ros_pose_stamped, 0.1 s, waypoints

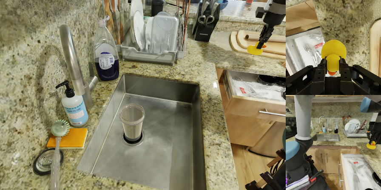R 557 -232 287, 0 0 -100, 65 -76 0, 22. Camera 57 656 673, 67 -31 -68, -41 -91 2
pose: {position: {x: 0.5569, y: -0.2321, z: 0.2873}, orientation: {x: -0.938, y: -0.348, z: 0.000, w: 0.001}}
gripper: {position: 0.0215}

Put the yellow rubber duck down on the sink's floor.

pose: {position: {x: 0.5493, y: -0.1965, z: 0.3211}, orientation: {x: -0.944, y: -0.331, z: -0.001, w: -0.001}}
gripper: {position: 0.0000}
